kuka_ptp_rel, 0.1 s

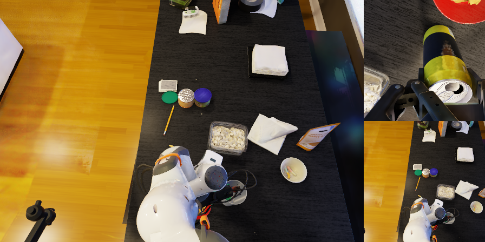R joints 65 19 -38 -146 84 166 -89, 446 147 116, 24 18 -95, -62 79 -1, 57. Camera 170 128 1137, 43 13 -89, 29 -96 0

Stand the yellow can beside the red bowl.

PTP_REL {A1 -0.01, A2 0.02, A3 0.02, A4 0.02, A5 -0.19, A6 0.02, A7 0.11}
GRIP(56.6)
